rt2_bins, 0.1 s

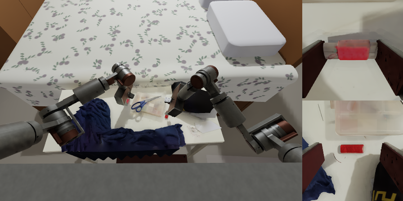R 447 -97 95, 10 29 -95, 95 -30 1, 63. L 543 158 20, 0 0 -100, -95 30 0, 50. Base. Head 0 60. Camera 66 0 827, 51 0 -86, 0 -100 0

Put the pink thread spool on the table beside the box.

0 128 128 128 128 128 128 68 128 128 128 128 128 128 212 128 128 128 128 128
